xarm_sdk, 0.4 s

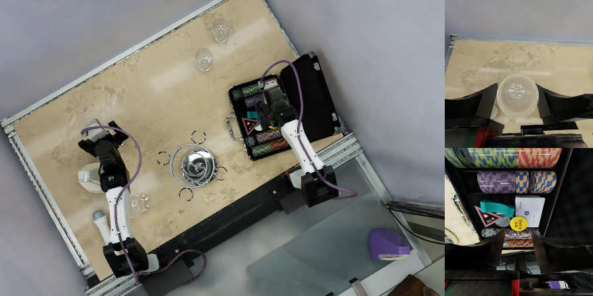R 242 -349 81, 25 -8 -96, -22 -98 3, 66. L 507 203 152, 87 2 -49, 4 -100 3, 87. Camera 174 -78 1572, 5 -4 -100, -52 -86 1
right.set_servo_cartesian([242.5, -349.5, 81.4, 178.5, -15.2, -12.1])
right.set_gripper_position(636)
left.set_servo_cartesian([506.5, 202.9, 152.1, 176.1, -60.9, 5.7])
left.set_gripper_position(844)

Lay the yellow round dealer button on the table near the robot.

right.set_servo_cartesian([239.8, -350.1, 80.4, 178.1, -14.5, -12.6])
left.set_servo_cartesian([504.6, 202.5, 139.6, 180.4, -60.6, 3.0])
left.set_gripper_position(850)
